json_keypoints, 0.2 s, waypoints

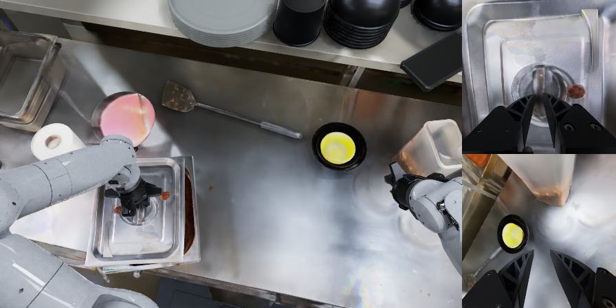R 464 -295 211, 45 8 -89, -67 -63 -39, 29. L 290 358 112, -13 -3 -99, -26 96 0, 20. Camera 87 45 1081, 40 9 -91, 22 -97 0
{"right": {"points": [410.0, -304.4, 318.3, 480.2, -279.8, 221.0, 447.6, -310.2, 201.9]}, "left": {"points": [305.5, 362.2, 230.9, 285.0, 377.8, 112.0, 295.7, 338.8, 111.9]}}

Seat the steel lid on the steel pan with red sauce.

{"right": {"points": [410.3, -304.3, 318.4, 480.8, -279.4, 221.3, 447.4, -310.6, 201.8]}, "left": {"points": [304.8, 361.3, 244.4, 286.6, 367.7, 125.5, 292.0, 348.5, 125.4]}}
